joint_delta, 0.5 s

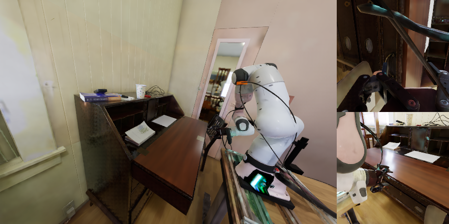R joints -46 33 -38 -146 102 98 -77, 226 -377 12, 89 -4 -45, 44 -3 90, 71. Camera 348 584 438, 32 -89 -32, -91 -39 16

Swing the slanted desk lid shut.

R492509505521498497506499
